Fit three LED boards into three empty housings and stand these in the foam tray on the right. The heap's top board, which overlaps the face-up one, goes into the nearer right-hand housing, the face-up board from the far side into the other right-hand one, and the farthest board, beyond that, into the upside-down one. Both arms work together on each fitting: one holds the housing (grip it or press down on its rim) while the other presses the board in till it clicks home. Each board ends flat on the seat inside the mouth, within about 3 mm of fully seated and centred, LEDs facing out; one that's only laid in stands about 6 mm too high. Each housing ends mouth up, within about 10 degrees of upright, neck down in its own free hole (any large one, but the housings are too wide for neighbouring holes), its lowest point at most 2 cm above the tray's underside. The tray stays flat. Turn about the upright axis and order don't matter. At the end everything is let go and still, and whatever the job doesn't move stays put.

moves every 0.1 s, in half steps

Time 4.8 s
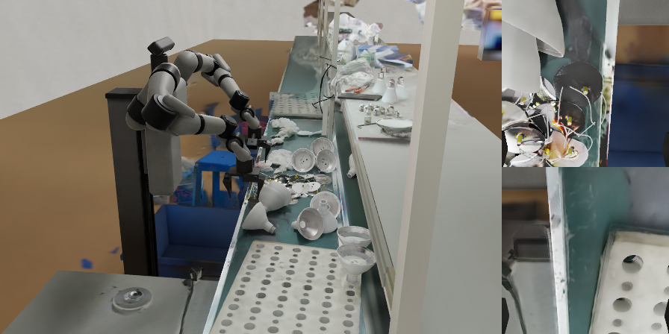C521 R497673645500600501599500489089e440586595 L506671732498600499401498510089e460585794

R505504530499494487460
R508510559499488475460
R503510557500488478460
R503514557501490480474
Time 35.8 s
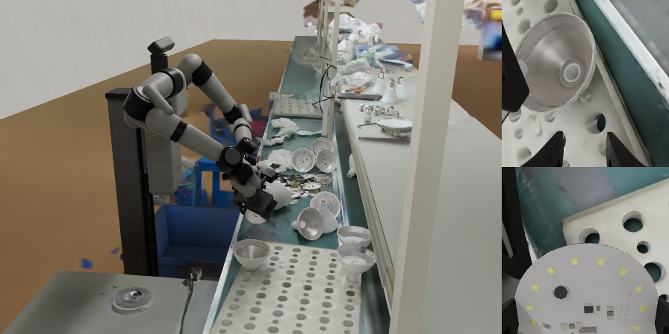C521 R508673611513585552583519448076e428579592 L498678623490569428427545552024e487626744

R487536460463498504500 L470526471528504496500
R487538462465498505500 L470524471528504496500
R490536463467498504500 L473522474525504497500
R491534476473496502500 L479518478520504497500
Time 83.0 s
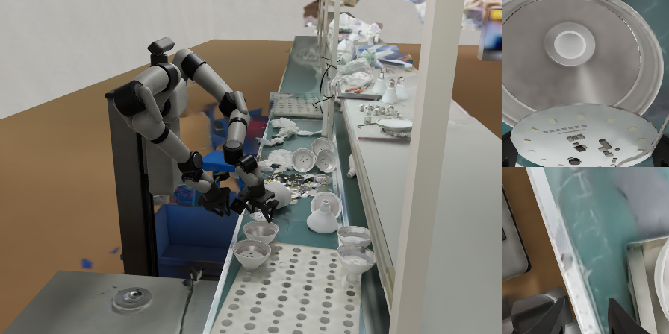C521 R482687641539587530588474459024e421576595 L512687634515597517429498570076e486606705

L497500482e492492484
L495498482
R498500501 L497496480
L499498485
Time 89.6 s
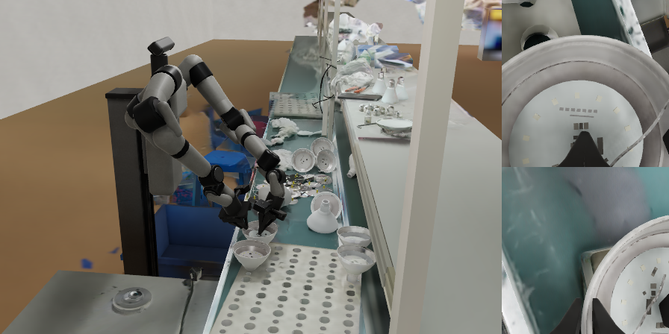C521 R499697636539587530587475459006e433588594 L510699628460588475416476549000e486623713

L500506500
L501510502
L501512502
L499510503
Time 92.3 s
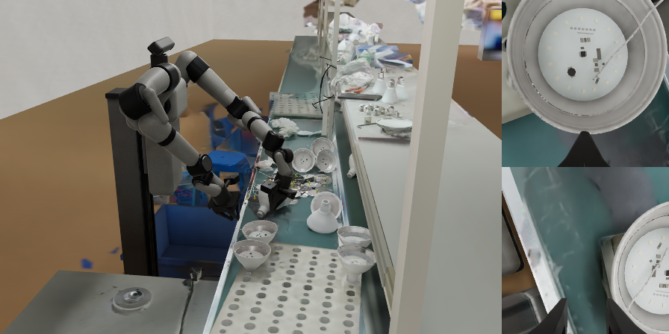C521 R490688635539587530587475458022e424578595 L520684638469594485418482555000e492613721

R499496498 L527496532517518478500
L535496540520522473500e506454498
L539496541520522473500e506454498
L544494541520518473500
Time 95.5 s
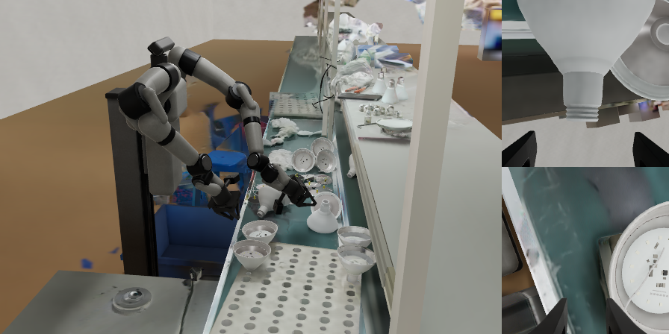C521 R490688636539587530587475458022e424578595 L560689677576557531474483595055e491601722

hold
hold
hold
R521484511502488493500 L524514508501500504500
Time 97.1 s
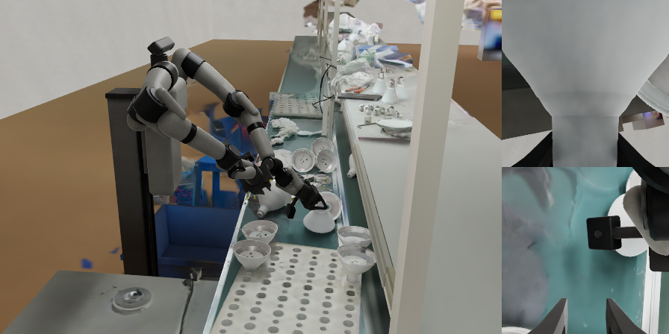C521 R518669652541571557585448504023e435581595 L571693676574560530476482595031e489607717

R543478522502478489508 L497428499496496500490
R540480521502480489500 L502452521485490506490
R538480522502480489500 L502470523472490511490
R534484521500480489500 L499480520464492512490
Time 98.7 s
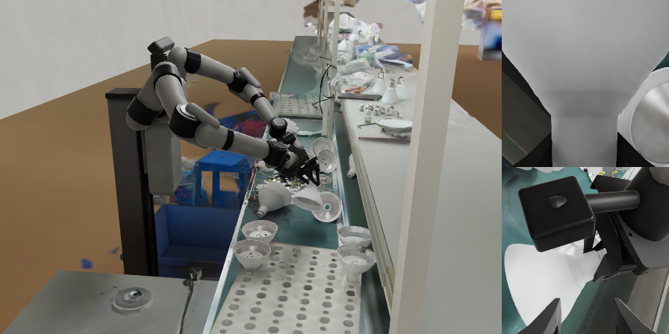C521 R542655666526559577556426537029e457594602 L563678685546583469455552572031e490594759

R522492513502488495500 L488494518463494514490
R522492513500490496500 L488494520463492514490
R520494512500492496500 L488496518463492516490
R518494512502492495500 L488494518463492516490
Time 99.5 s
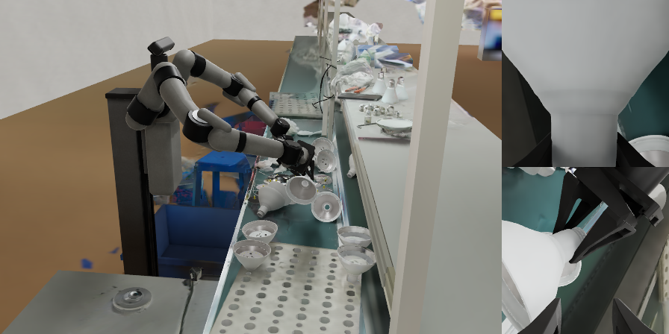C521 R549651671519556580545422544029e466599608 L557676689535565432438570535031e483602773

R514498508501494497500 L491498521463492516490
R508500505 L496498517478494511490
R507500506 L499498513481494507490
R509500501501498497500 L497492510476494509490
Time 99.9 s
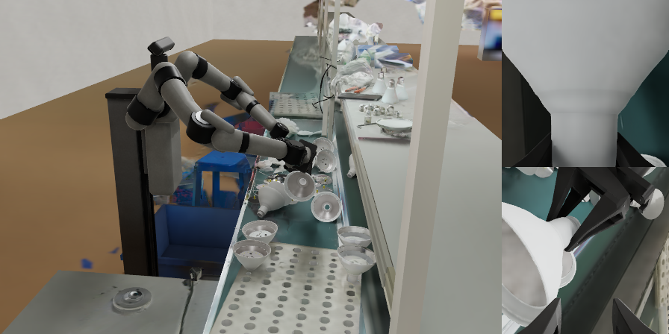C521 R550651672518556581543422545029e468601610 L555676691532555423432570521031e481606775

R509498501 L500490511476494509490
R507500502 L499500513487496505490
R505500502 L499496509487496505490
R506500500502498499500 L500488506481496505490
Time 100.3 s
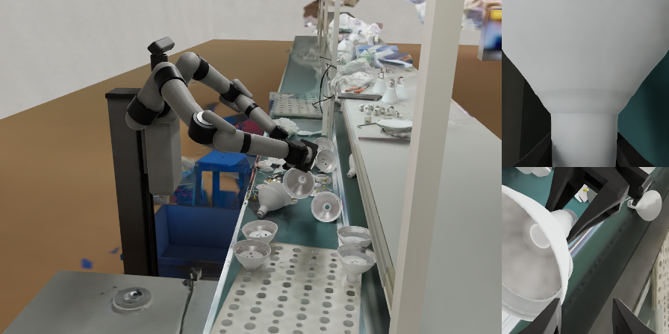C521 R551651672517555581541421545029e469601611 L554675692531548418428569513031e480609776

R506498500 L500490511477494507490
R505500502 L499498513481496507490
R503502503 L501498508489498504490
L504494505
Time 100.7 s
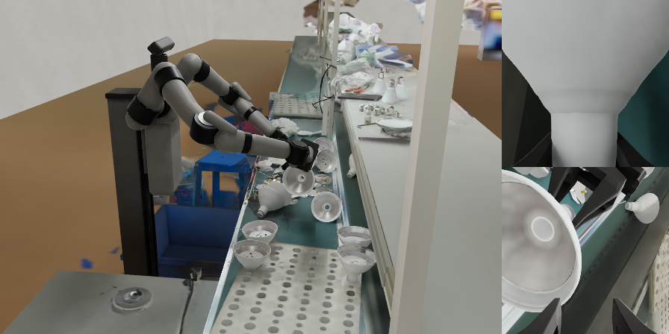C521 R552650673517555582540421545029e470602612 L553676694531541414426567505031e479611777

L504490500
R503502497 L504490500
R503502497 L504490500
L504490500
L504494499
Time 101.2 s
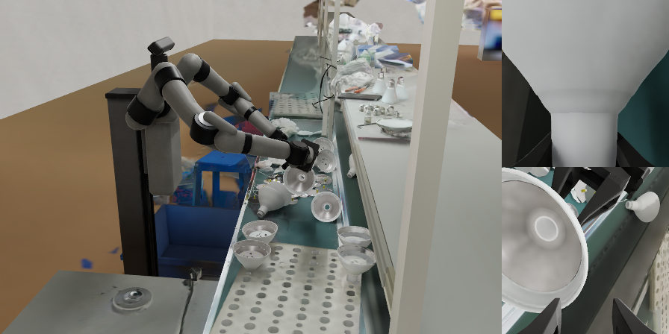C521 R552651672517555582541421545029e470602612 L554675694532540414426567504031e479611777

hold
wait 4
R495510526497504499500
R489520549495506498500
R490524553
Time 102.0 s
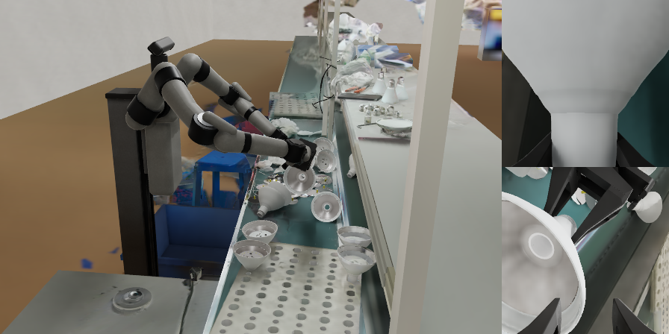C521 R551653680518556581540421546029e469602612 L554675694532540414426567504031e479611777

R503524535
R508516516501504502471
R504508505501504502471
R503500503502502499484
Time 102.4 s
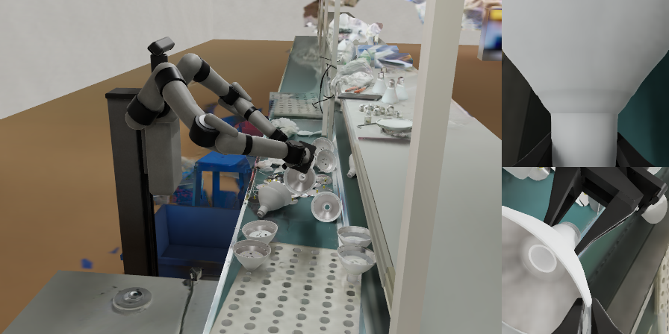C521 R551656682519557580541422546005e469604613 L554675694532540414426567504031e479611777

hold
hold
hold
hold
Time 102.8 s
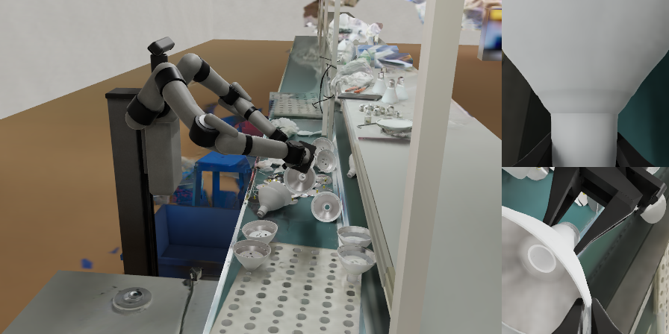C521 R551656682519557580541421546005e469604613 L554675694532540414426567504031e479611777

hold
L498500501500500500520
L498500501500500500520
L498502501503500501518
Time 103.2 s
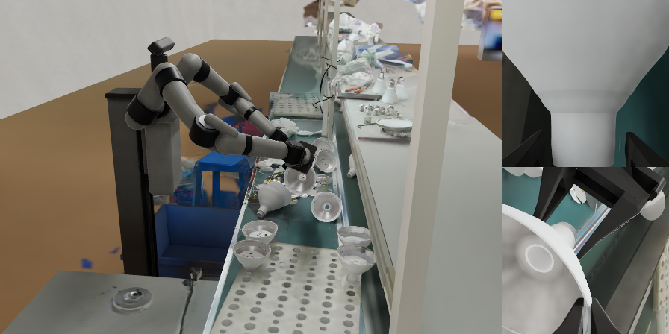C521 R552656682520556580542421545004e469604613 L554675694532540414426567504047e479611777

R496498501
hold
hold
hold
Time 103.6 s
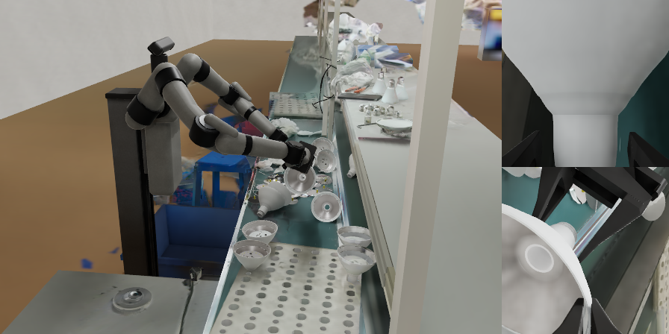C521 R552656682520556580542421545004e469604613 L554675694532540414426567503049e479611778

L491490527
L481478550
L484478560
R497506475484498504496 L497488559498486505500
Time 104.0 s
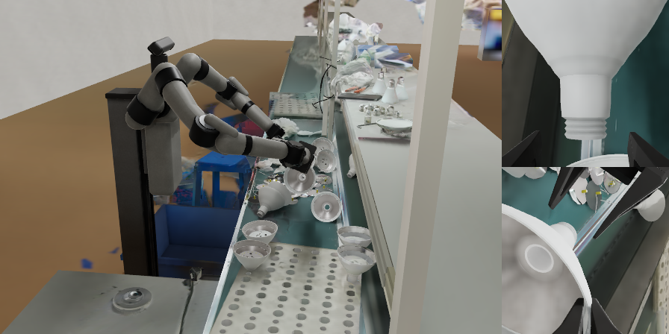C521 R551656682519558579542422547004e469603612 L552671703533541415425566502049e476606782

R493510449471496507496 L505498556494476511500
R497506437466498507496 L512510558493470516500
R501502429466500507496 L520516563493466516500
R496510435466498507496 L517522560494464517500
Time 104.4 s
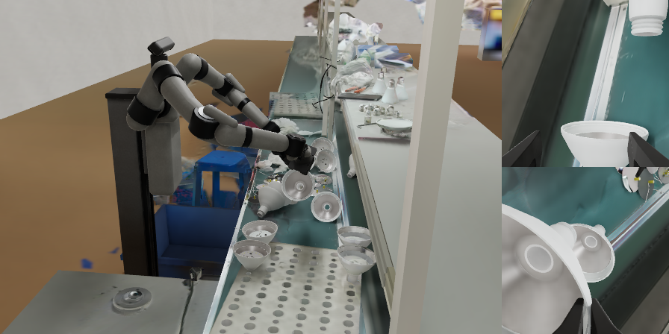C521 R550659671513575564544437564004e469597612 L555671714547540421420558483049e472604786

R495512438466498507496 L513528557492464518500
R493512438466498507496 L515526556492466518500
R497514437468498506496 L516526558494466517500
R498514439468498506496 L518524557494466517500
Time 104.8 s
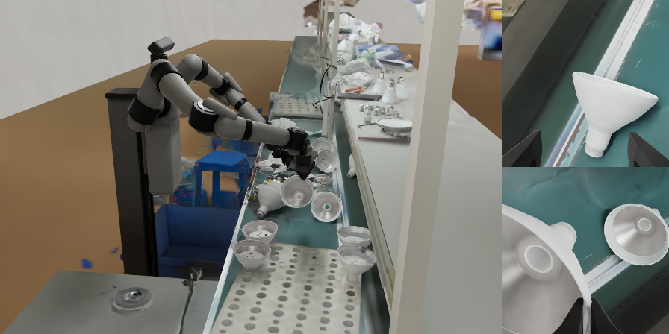C521 R548662659508588546546456577004e469593612 L559676725559543432421546460049e469603788

R496518439469498508496 L515526556492464518500
R494518445471498507496 L515530556492464518500
R496518446470496505496 L517530556494466517500
R497520452470496505496 L520528559493466516500
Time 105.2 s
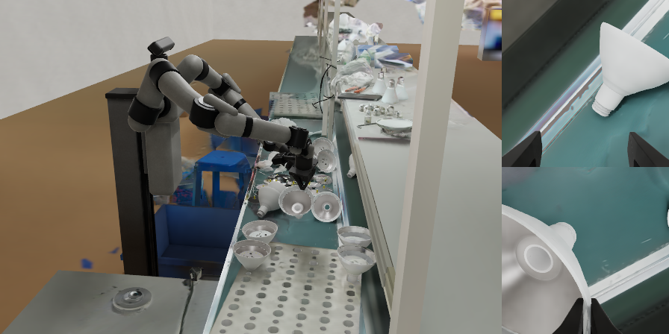C521 R547667647503596526547475585004e470590613 L562681736568548445427533440049e468604789

R497518452471496507496 L522528562493464516500
R497520452472498506496 L519534566494464517478
R497520452472498506496 L517534560494464517478
R495522453472498506496 L519534559494464517489
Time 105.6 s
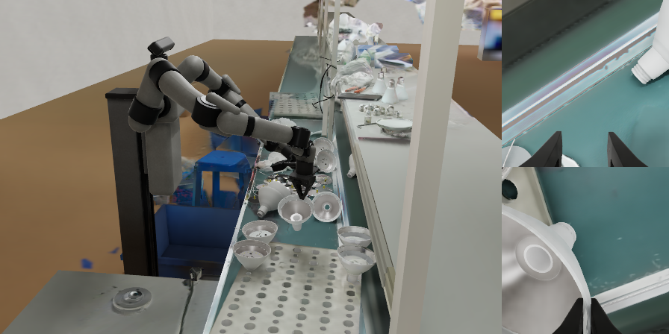C521 R545671638498600507546494589004e471590615 L566687749574555460442521421026e468606789

R497522454474498506496e507510506 L519534555494466517500
R498522456476498505496 L519538555493466516500
R498524456476498505496 L518540553493464516500e505532492
R494528457476498505496 L516544554494464517500
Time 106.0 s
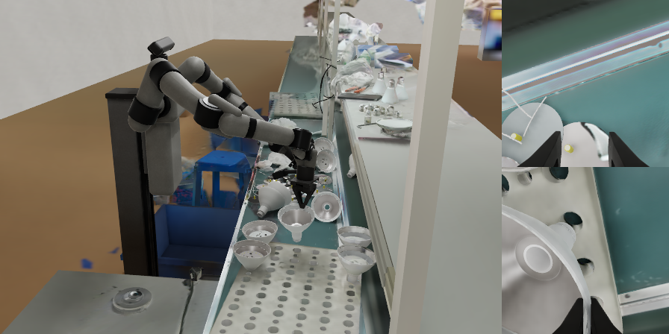C521 R545675628495599490544511589004e473592617 L571693760575562476461511408027e470610788

R494526462477498507496 L513546551492466518500
R493526464479498506496 L511544550494468517500
R495522470482498505496 L511536541495472515500
R497518475486500503496 L512528530495478510500
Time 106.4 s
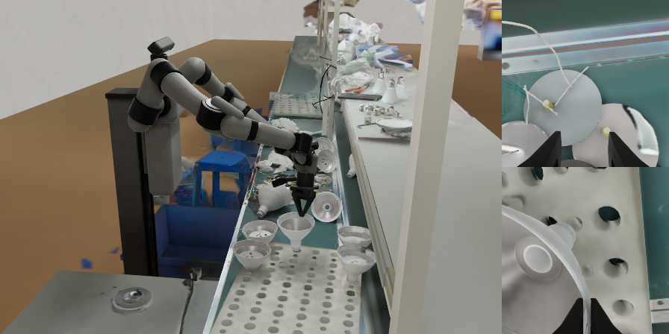C521 R544680622492597477542524587004e474593619 L574700770571569489480504402027e472614785

R499510485491500504496 L505518513498488505500
R498508488493500503496 L502518512498490505500
R499508487492500501496 L502520516498488507500
R499508485492500501496 L503518518498488505500
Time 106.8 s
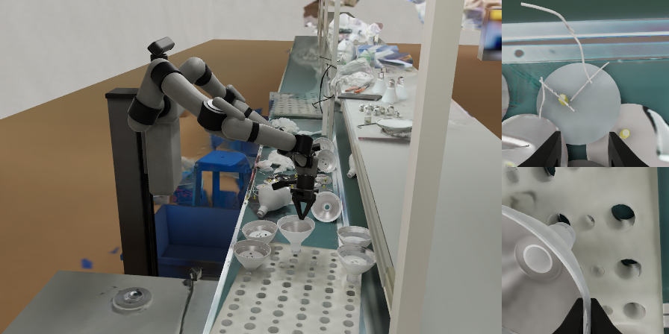C521 R544681620491596473542528586004e475594620 L575703774569572493488502401027e474616782

R497508486493502503496 L502516512498490505500
R498508488494502502496 L502514510498492505500
R498506490 L501512508499494503500
R499506492496500501496 L502508506499494503500
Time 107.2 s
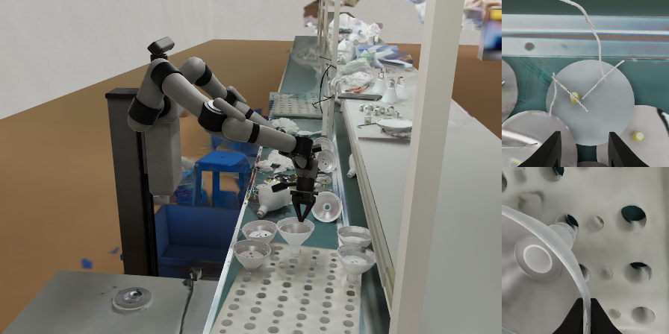C521 R543682618490595470541531585004e475595620 L576705776568573495492501400027e475617781

R501504491 L500510506497494503500
R499506492496500501496 L501510508499494503500
R500502496 L502510506499494503500
L500508500
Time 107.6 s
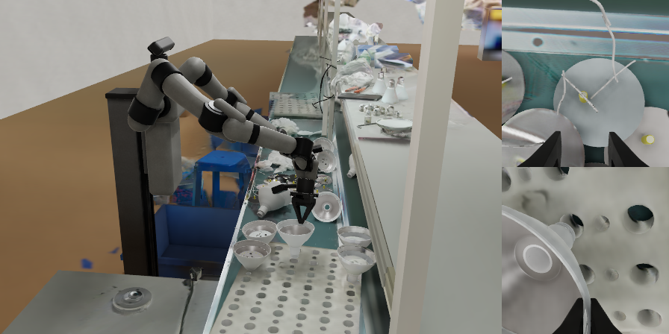C521 R543683617490594468541533585004e476595621 L576706777567574497496500400027e476618780

L499506498
L498504501
L498504501
L498504501
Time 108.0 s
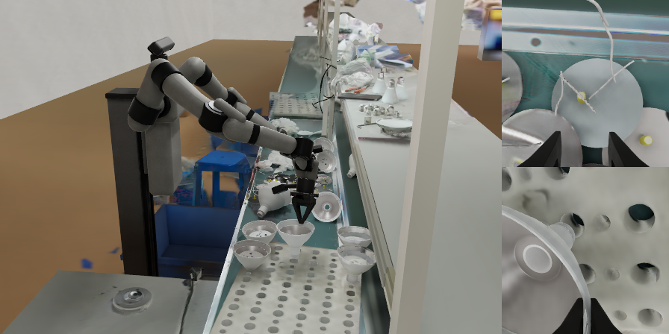C521 R543683617490594468541533585004e476595621 L576706777567574497496500400027e476618780

L498504501
L498504501
hold
hold
hold
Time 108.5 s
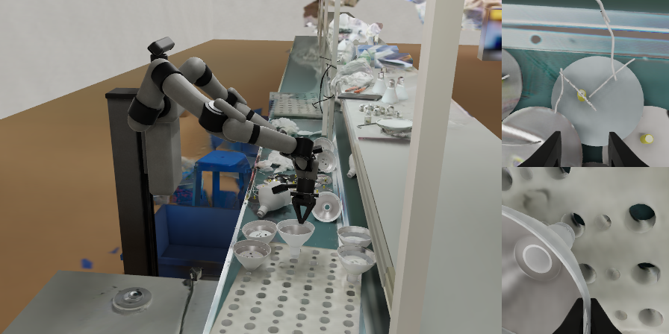C521 R543683617490594468541533585004e476596621 L576706777567574497496500400027e476619779

hold
R499506498502500499496 L509510501
R499512496506500500496 L516520502497498499500
R497516499509500501496 L519526495
R497514499506500500496 L520526490496502500500
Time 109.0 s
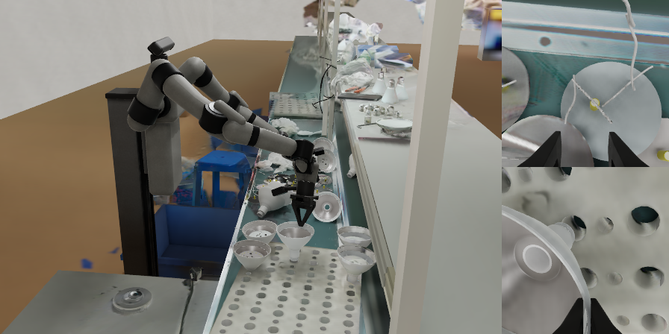C521 R543685616489595470541531585004e476597621 L579710779567574499499499400027e479621775

R500512506 L517520489
R502512506 L515514488
R504510505 L515510490
R502510506 L516508492
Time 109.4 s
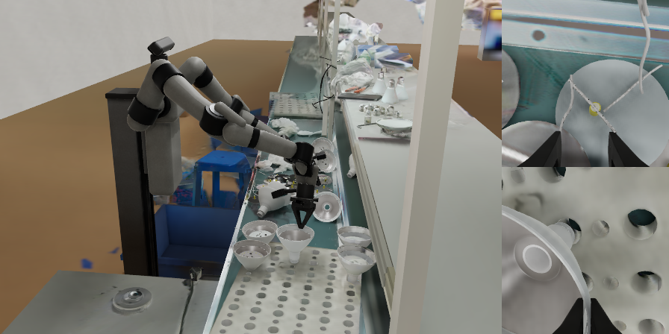C521 R543687616490595471541531586004e476598621 L580715779566575498500498400027e482624768

R500510504 L516504492499502496500
R501510504 L519498488
R503510503 L518498491
R501508504 L516498492
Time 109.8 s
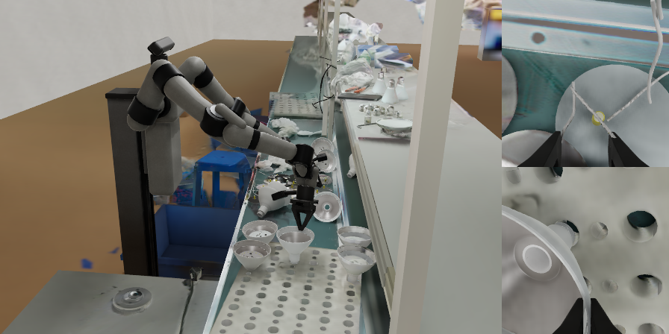C521 R543689616490595471541531586004e477599622 L582717779566575498501497400027e485625764

R500508504 L513498489
R501508504 L513500489
R501508504 L509502495
R501508504 L503508492
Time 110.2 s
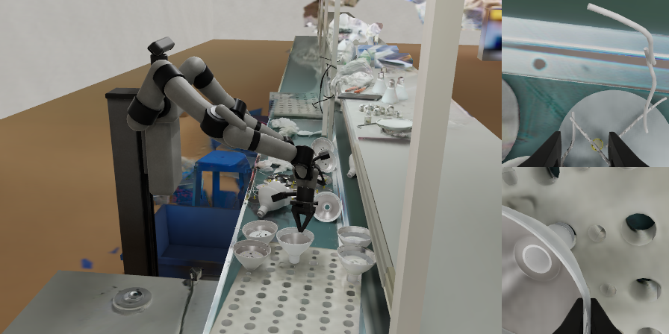C521 R543690616490595471541531586004e477600622 L585715779568573499501497400027e486626761

R501506502 L499512492
R501506502 L503510490
R501504502 L507504491
R501504502 L506504489
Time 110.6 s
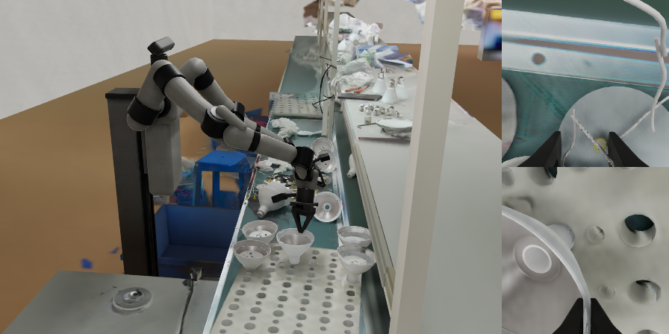C521 R543691616490595471541531586004e477600623 L585717779568574499501497400027e485629760

L502504489
L501502491
L502498495
L503496497
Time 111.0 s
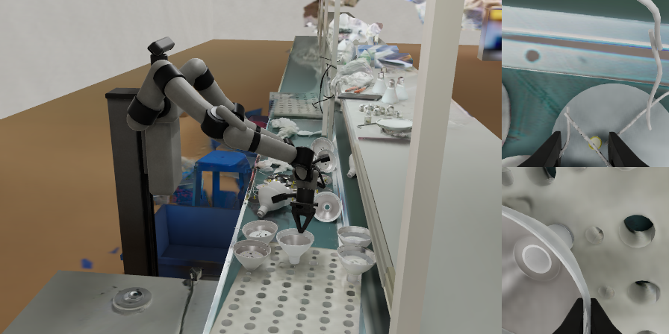C521 R543691616490595471541530586004e477601623 L585717779567574498500497400027e485630760

L503496497
L504496499
L503498501
L503498501
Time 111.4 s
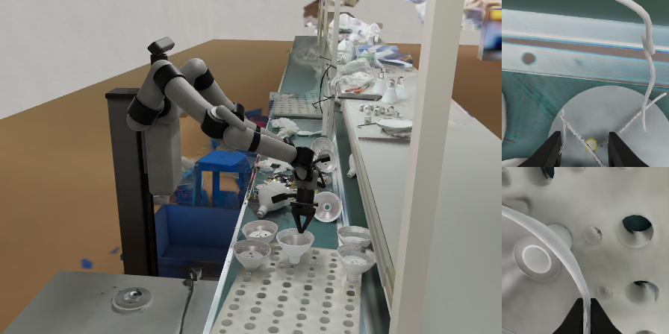C521 R543691616490595472541530586004e477601623 L586717778568574497499497400027e485630760

hold
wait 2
L499502498
L500504494
L502502493500500500493
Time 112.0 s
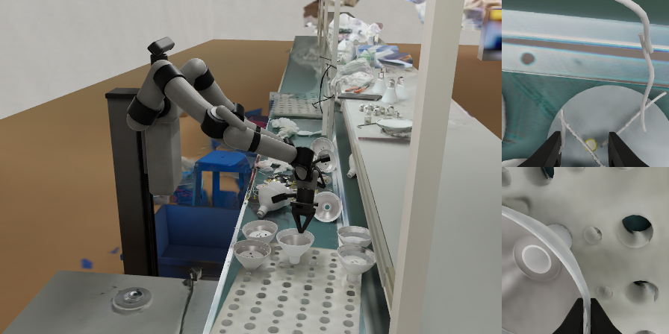C521 R543691616490595472541530586004e477601623 L586717778568574497499497400025e485630759

L502502493500500500493
L500502496500500500476
L499502498500500500481
L500502500500498500494
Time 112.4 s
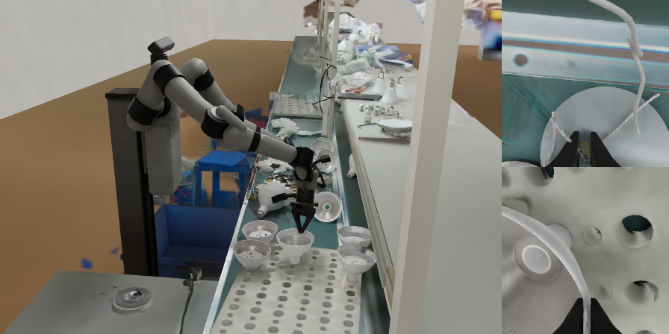C521 R543691617490595472541530586004e477601623 L586717777568573497499498400006e485631759

L500500500500498500495
L499502498500500500495
L500500500500500500495
hold
